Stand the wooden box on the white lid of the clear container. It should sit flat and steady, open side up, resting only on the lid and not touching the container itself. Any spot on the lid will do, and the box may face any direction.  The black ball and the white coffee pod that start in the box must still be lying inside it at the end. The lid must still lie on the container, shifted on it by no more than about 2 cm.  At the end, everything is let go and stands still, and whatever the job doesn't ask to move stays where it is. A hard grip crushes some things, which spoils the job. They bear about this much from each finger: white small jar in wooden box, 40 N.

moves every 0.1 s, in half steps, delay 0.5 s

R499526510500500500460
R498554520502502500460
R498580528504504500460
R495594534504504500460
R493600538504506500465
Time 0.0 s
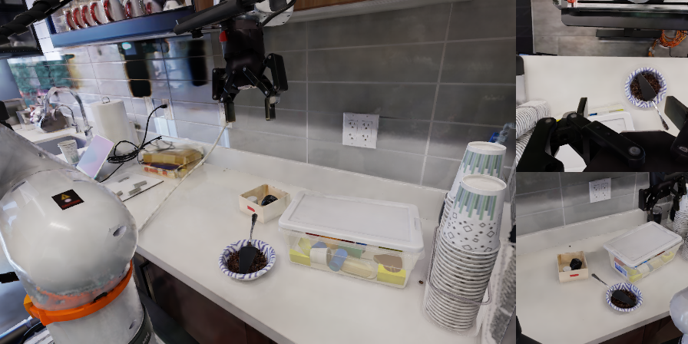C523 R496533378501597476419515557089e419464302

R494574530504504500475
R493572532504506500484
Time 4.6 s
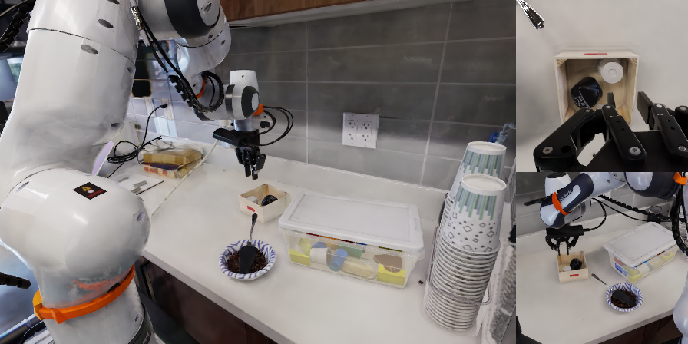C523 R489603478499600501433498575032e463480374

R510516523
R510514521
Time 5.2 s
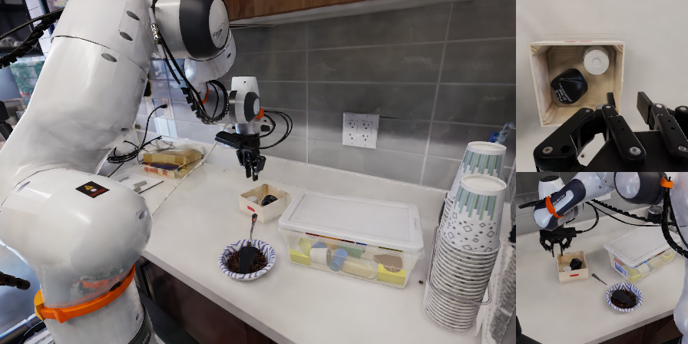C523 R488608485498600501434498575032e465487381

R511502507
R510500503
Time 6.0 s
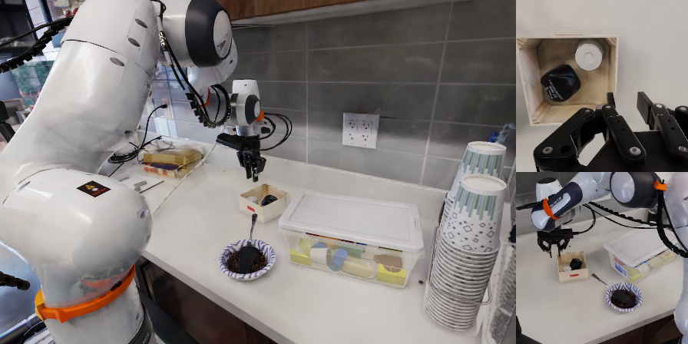C523 R489610488498600501434498575032e465490383

hold
hold
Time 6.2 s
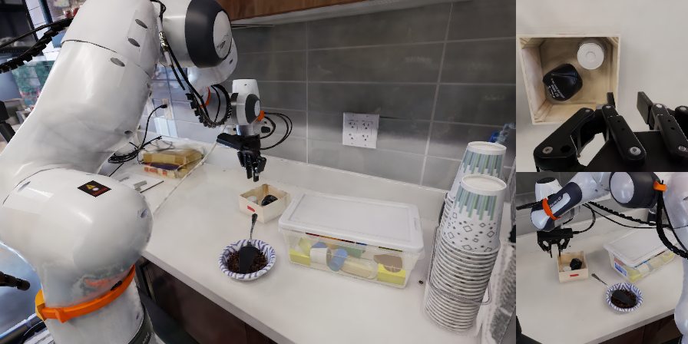C523 R489610488499600500434500575032e465490384

hold
hold
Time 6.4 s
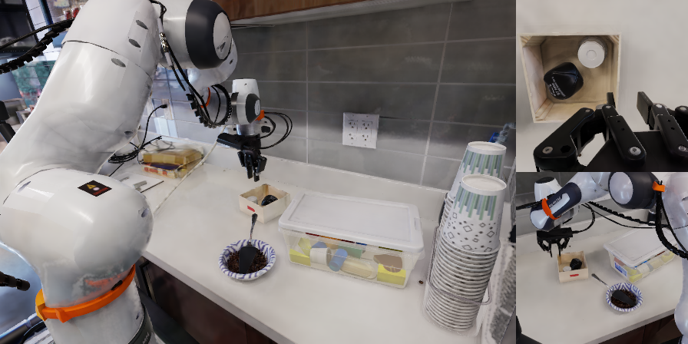C523 R490610489500600499434500575032e465491384

R500518494
R499536488
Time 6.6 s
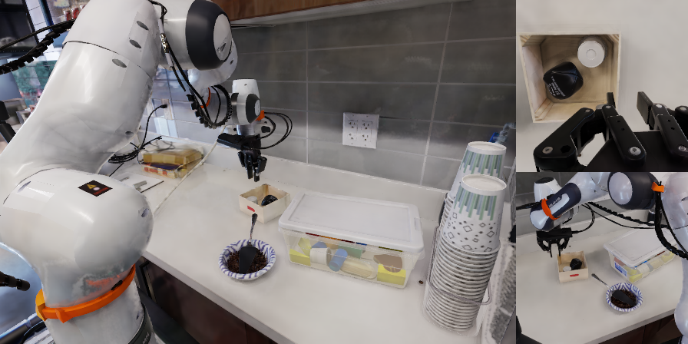C523 R490610489500600499434501575032e465491384

R499554488
R499560492
R498558496
R498546500
R498536502506500500500
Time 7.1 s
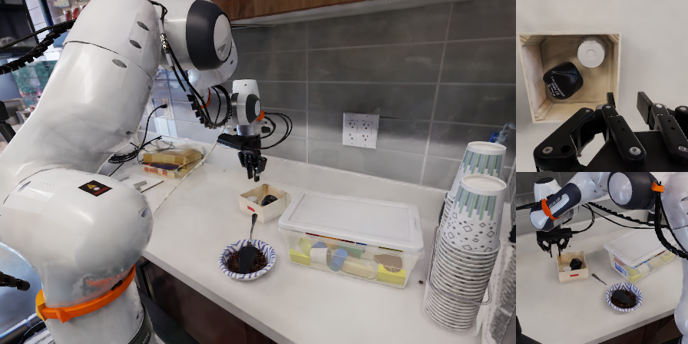C523 R490611488500600499434501575032e465492385

R500526504506500498500
R500522504506500498500
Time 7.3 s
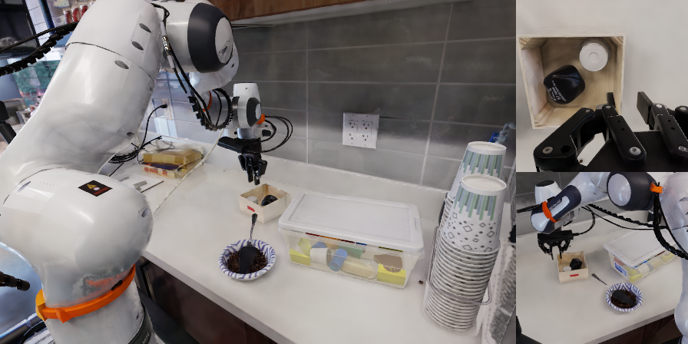C523 R490614487500600498434502575032e466493385

R500520502
R498522502
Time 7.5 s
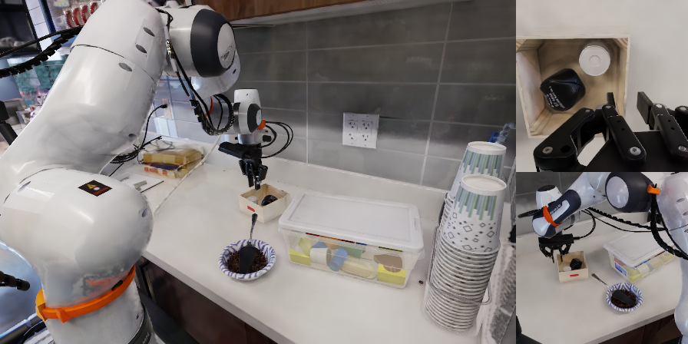C523 R490619487500600497434502575032e466495386

R498522502
R498518502
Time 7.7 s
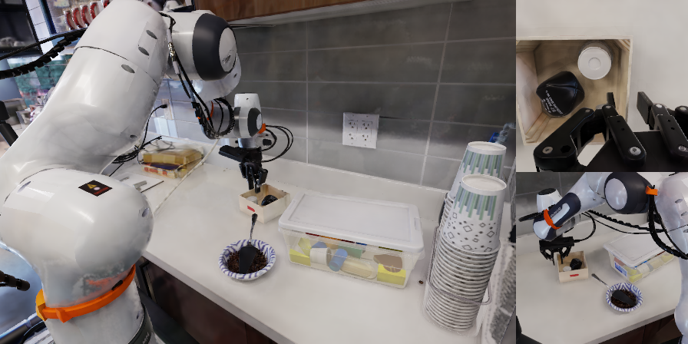C523 R490622487499600497434502575032e466496387

R500512502
R500506502
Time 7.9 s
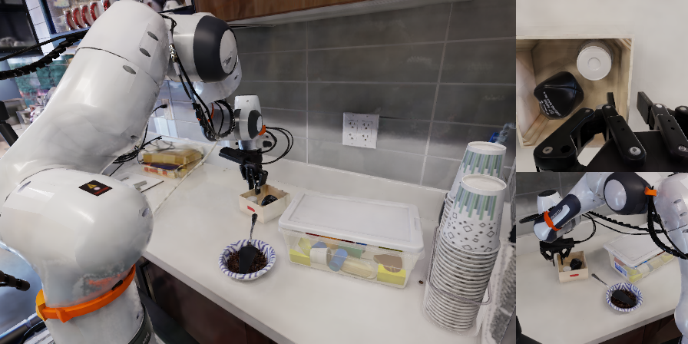C523 R490623487500600498434501575032e467497388

R500504502
hold
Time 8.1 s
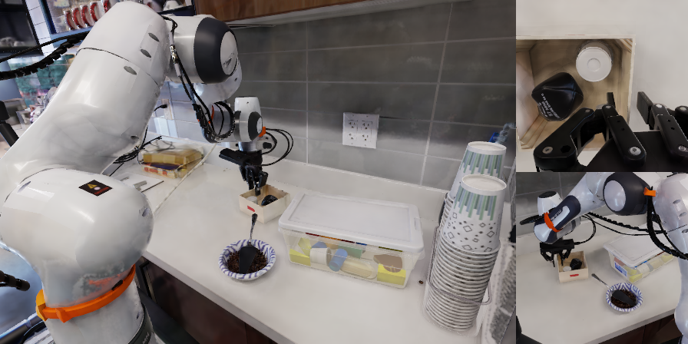C523 R490625487500600498434501575032e467498388

hold
R498500496
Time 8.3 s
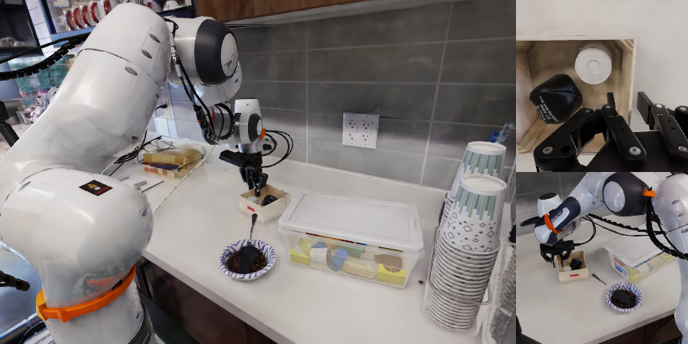C523 R490626487500600498434501575032e467498388

hold
R500496498
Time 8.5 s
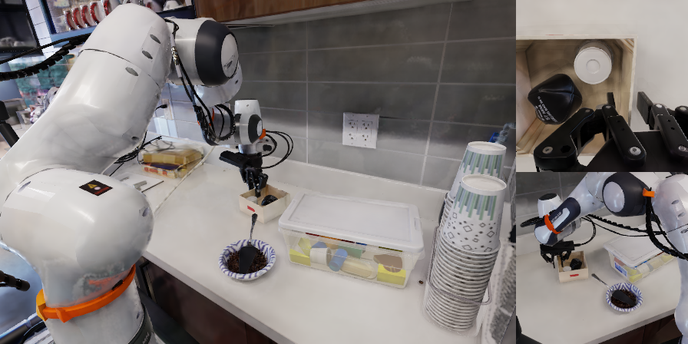C523 R490626487500600499434501575032e467498389

R500496498
R500496498
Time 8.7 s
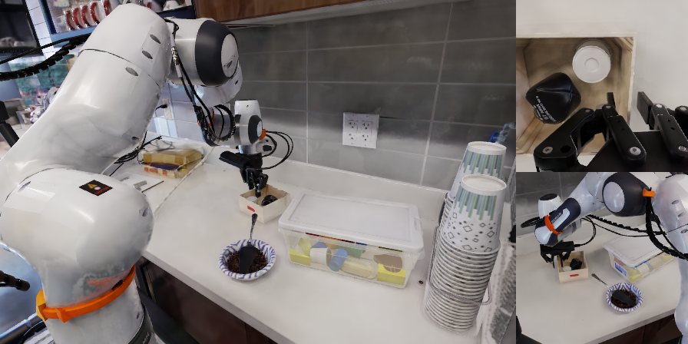C523 R490626488500600500434500575032e467498389

R500496498
R500496498
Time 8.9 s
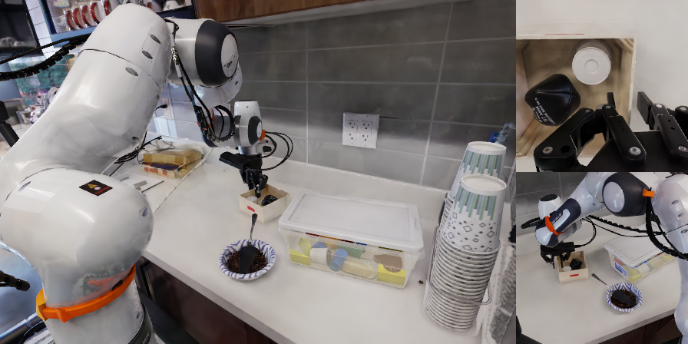C523 R490627487500600500434500575032e467498389

R500496498
R500496498500500500468
R500496498500500500468
R500496498500500500471
R500498498500500500480
R500500498500500500490
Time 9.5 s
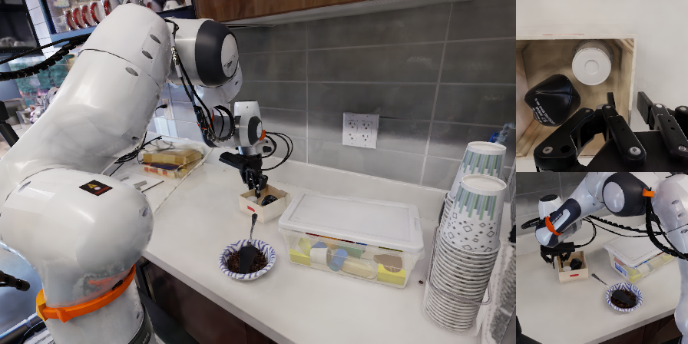C523 R490627487500600500434500575032e467498389

R500500498500500502495
R500500498500500502495
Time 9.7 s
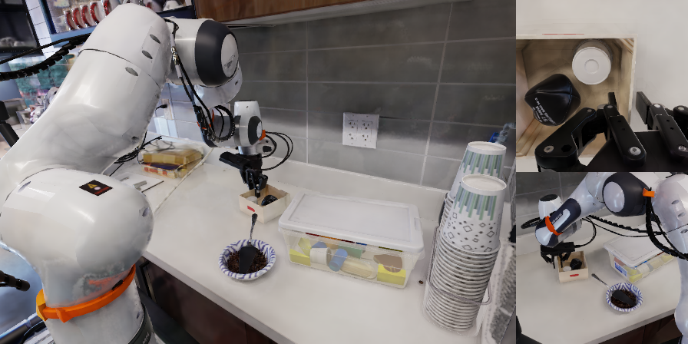C523 R490627488500600500434500575024e467498388

R500500498500500502495
hold
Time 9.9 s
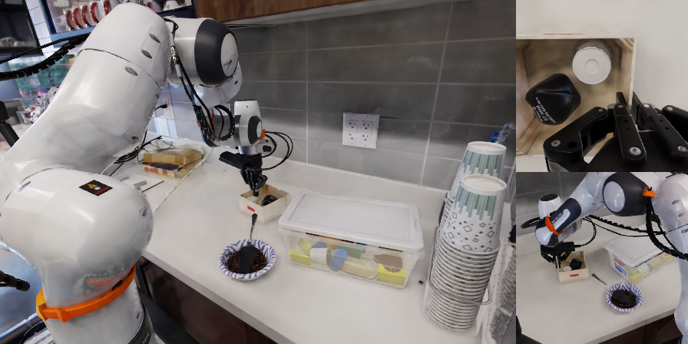C523 R490626487500600500434500575007e467498388

hold
hold
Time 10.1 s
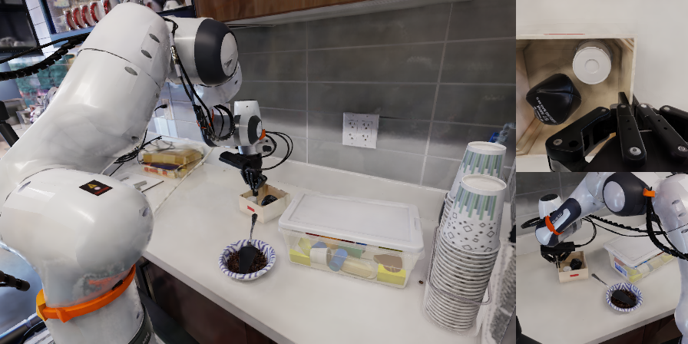C523 R490626487500600500434500575005e467498388

hold
R498472500
R496444502
R494400502
R492366499
R490342495
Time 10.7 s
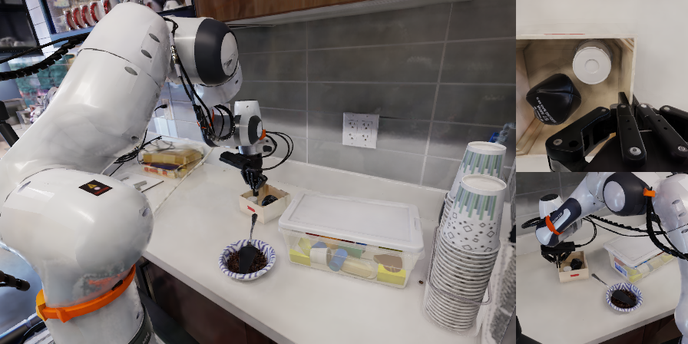C523 R490626487500600500434500575005e467498388

R491334491
R502344470498492504495
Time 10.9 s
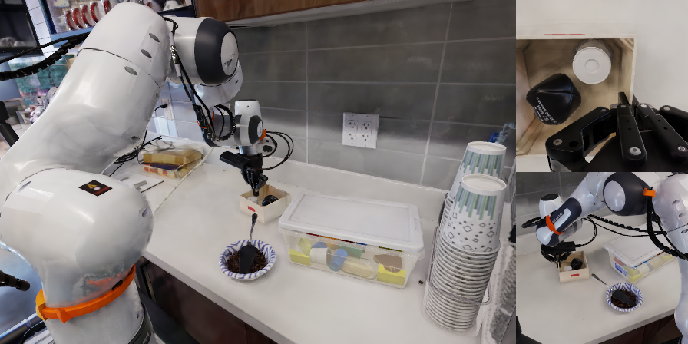C523 R490626487500600500434500575005e467497388

R516358453498486504495
R532402432498484504495
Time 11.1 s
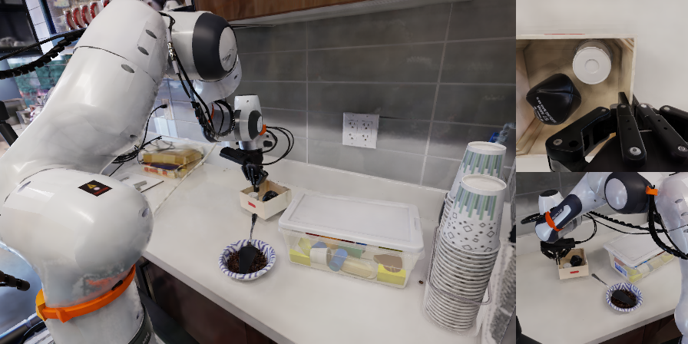C523 R491620488501600501434500575005e466495386

R541440419498482504495
R543470411498482504495
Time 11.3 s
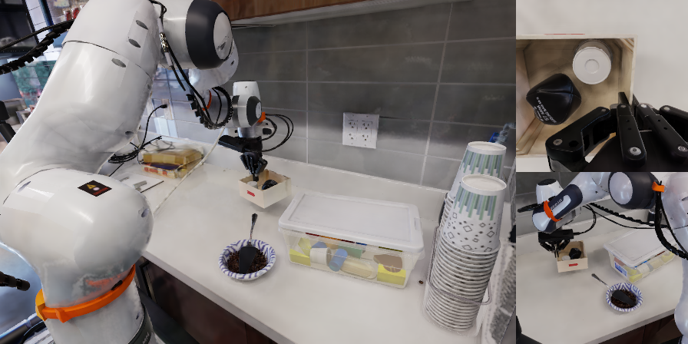C523 R491608488501600501435500576005e465490383

R541490411498480504495
R541496415500480504495
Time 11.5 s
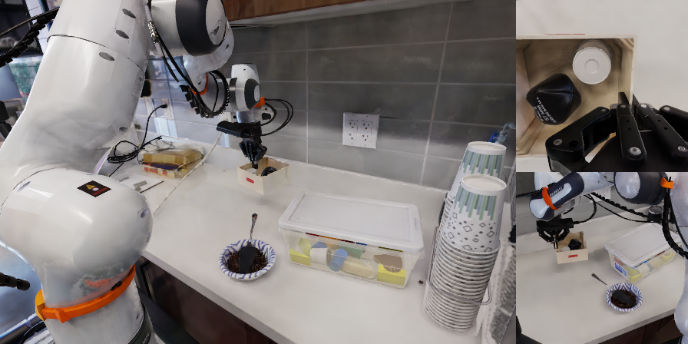C523 R492597487501600501434500575005e463484379

R540498421504478504495
R526496448504484502495
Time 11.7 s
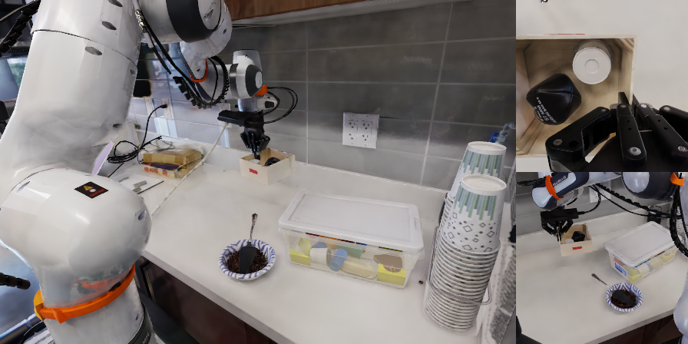C523 R495589483502600501431501573005e463480374

R528494450506482502495
R530494448506482502495
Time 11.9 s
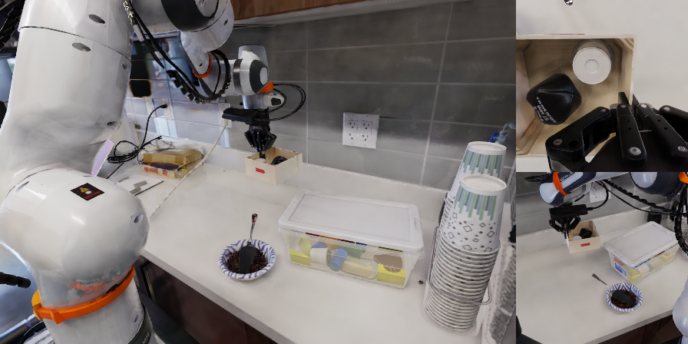C523 R500587476501600499428502570005e463477370

R539494439506480502495
R532492454504484500495
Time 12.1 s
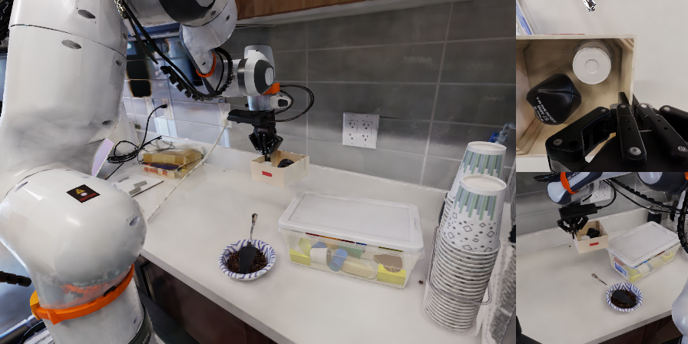C523 R505588467501600498425502566005e464474366

R534492451504484500495
R536492449506482500495
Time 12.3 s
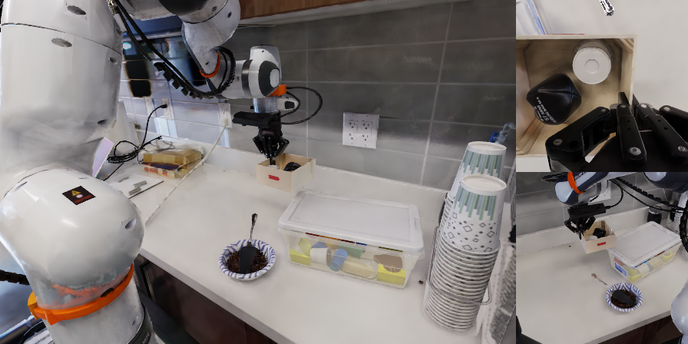C523 R507588463500600498423502564005e464473364

R545494441506480500495
R536492455506484500495
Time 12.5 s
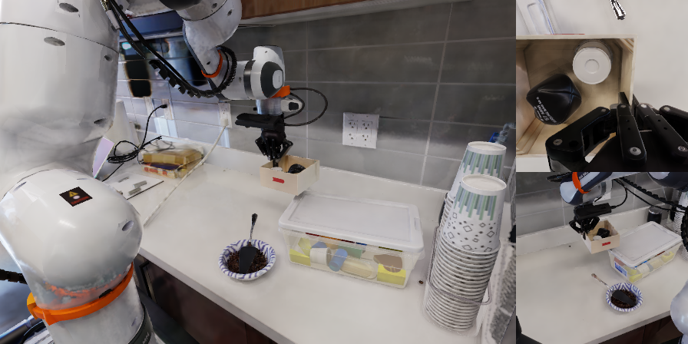C523 R510589458500600498420501560005e464471361

R540490451504486500495
R542490449506484500495
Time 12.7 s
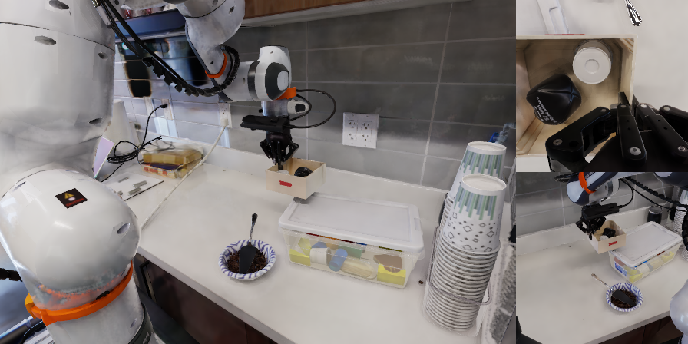C523 R513589454500600497418501558005e464470359

R549492442506482500495
R540492457506486500495
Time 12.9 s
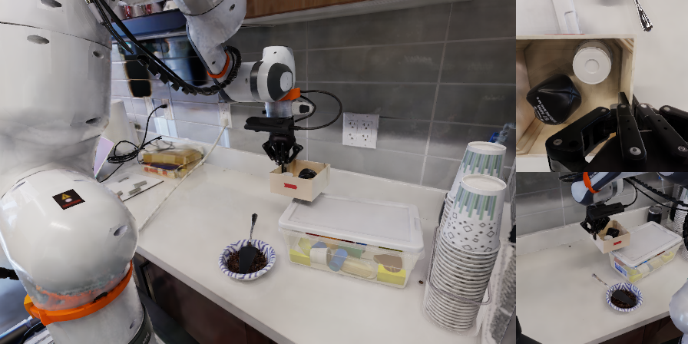C523 R516589450500600498416501554005e464469357

R542492455506488500495
R539492459506488498495
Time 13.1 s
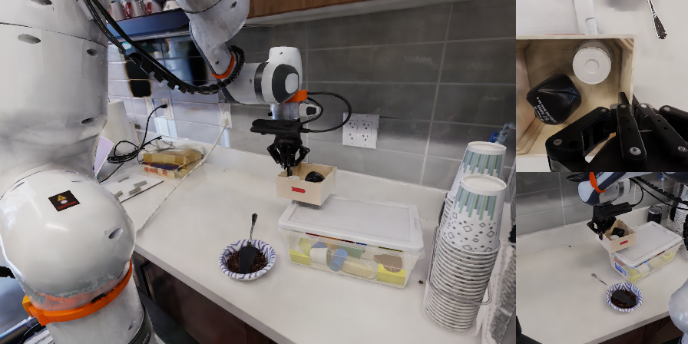C523 R519590445500600498414501551005e464468355

R539492459506488498495
R537490463504488498495
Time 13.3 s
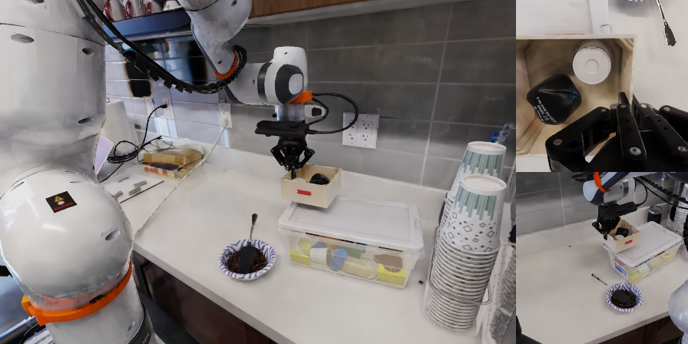C523 R523590439499600498412501547005e464467353

R528488476504492498495
R523488484506494498495
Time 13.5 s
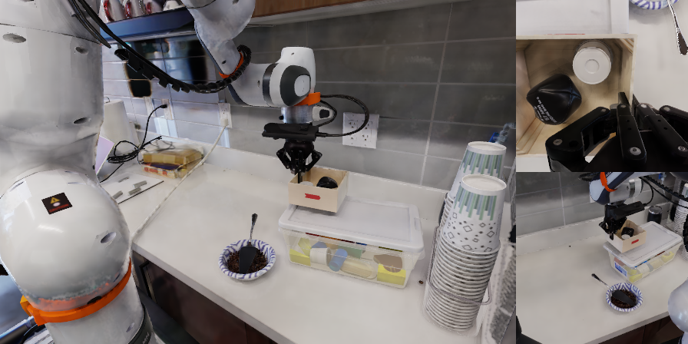C523 R526590434499600497411500545005e464467351

R521488490506494498495
R521490492506496498495
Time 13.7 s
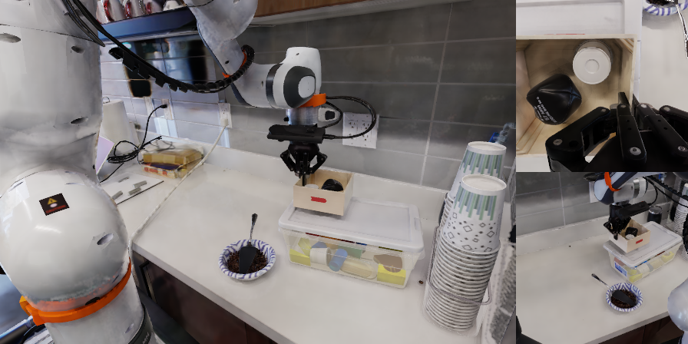C523 R528591431499600498410500544005e464467350

R521490494506496498495
R520490496506498498495
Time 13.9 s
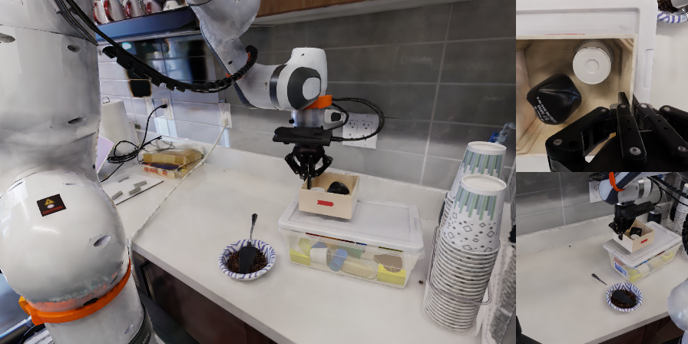C523 R531591426499600497409501541005e464466348

R518488497506498500495
R518488497506498500495
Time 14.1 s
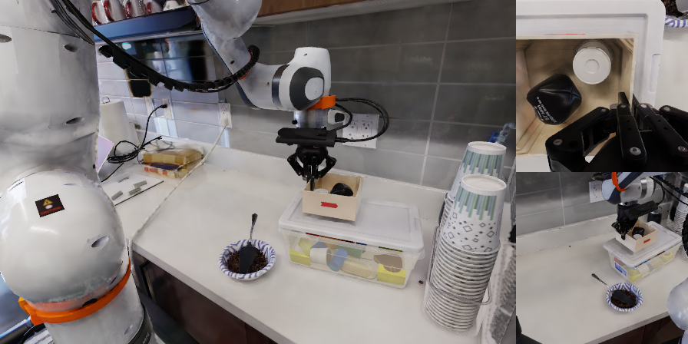C523 R532591425499600497409501541005e464466348

R518488497504496498495
R514488501
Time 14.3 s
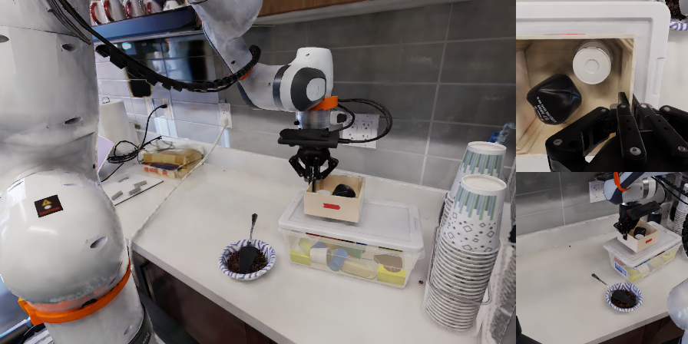C523 R533591423499600497408501540005e464466347

R511488507
R509488511
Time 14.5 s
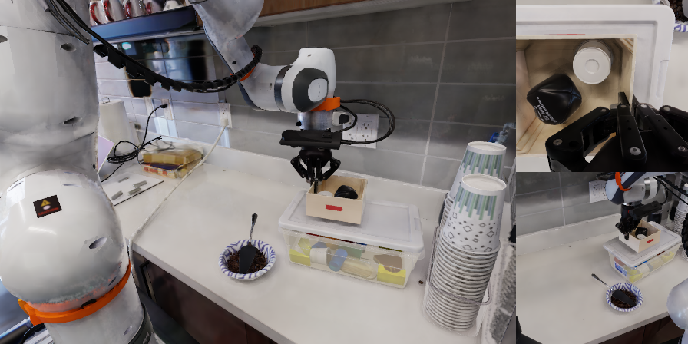C523 R534591422499600498409500540005e464466347

R509486511
R509486511
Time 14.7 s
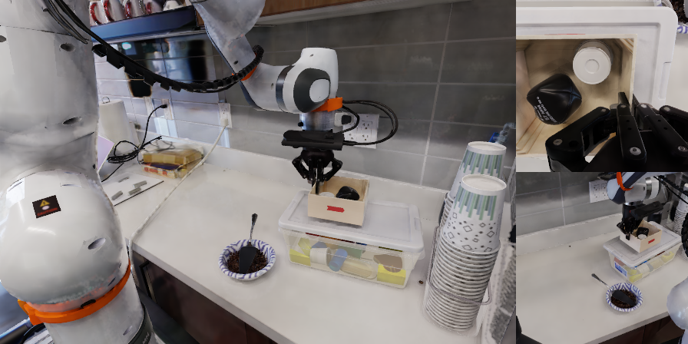C523 R535591421499600498409500540005e465466347

R509486511
R509488511
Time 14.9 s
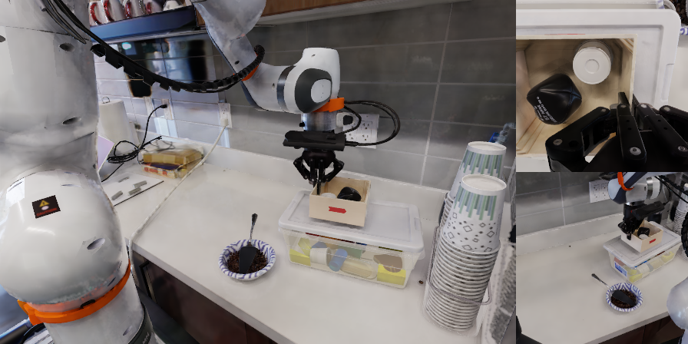C523 R535591420499600498408500540005e465465346

R507492509
R506496506
R504500506
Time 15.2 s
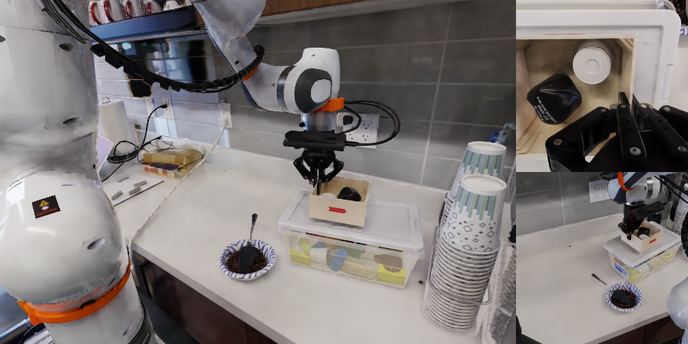C523 R535591420499600498408500540005e465465346

R502502504
R502502504
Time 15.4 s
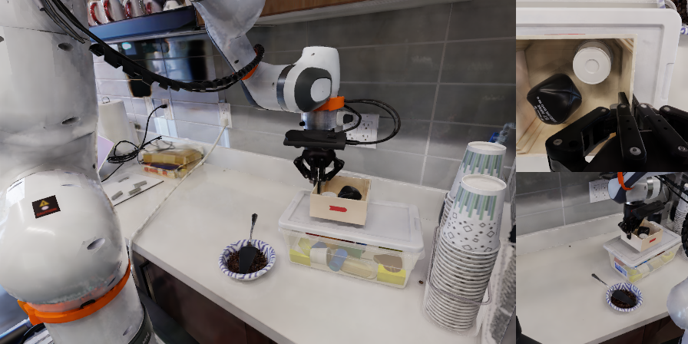C523 R536590421500600499408501539005e464465346

R502502504
R502502504
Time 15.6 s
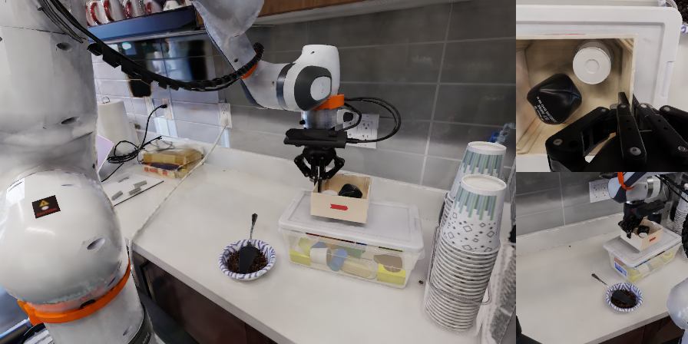C523 R536590421500600499408501539005e464465346

R502502504
R502504502
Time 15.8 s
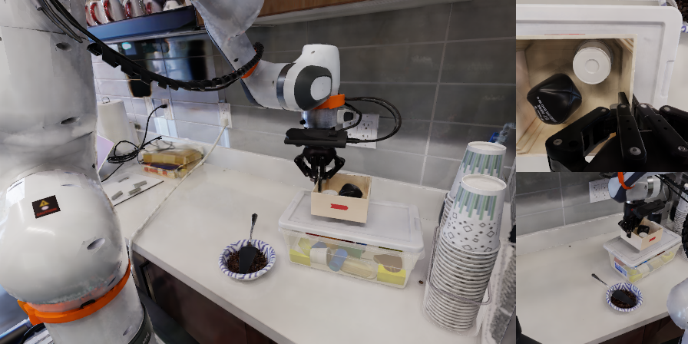C523 R536589421500600499408501539005e464465346

R500504502
R500504502
R500504502
R500504502
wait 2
